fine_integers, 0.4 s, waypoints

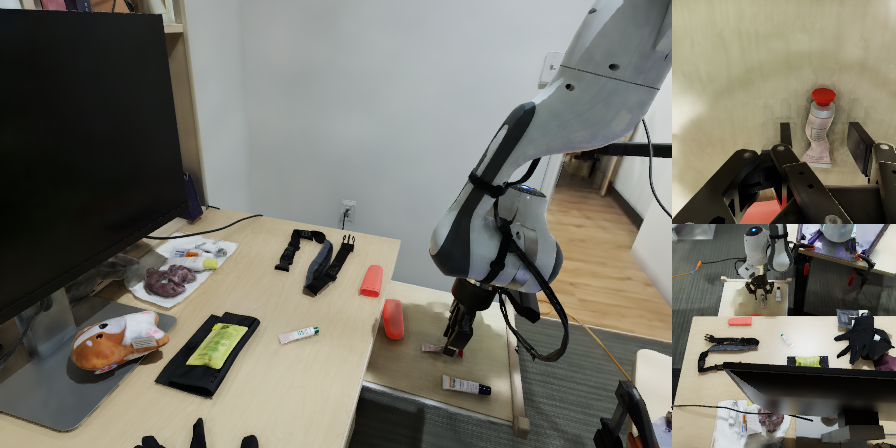R 408 -272 -42, 15 5 -99, -33 94 0, 46. Camera 266 379 526, 49 -74 -46, -82 -57 5
40842,-27210,-4246,-4992,29473,354,4557

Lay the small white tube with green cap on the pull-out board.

43242,-24300,6976,-6954,29433,434,4591
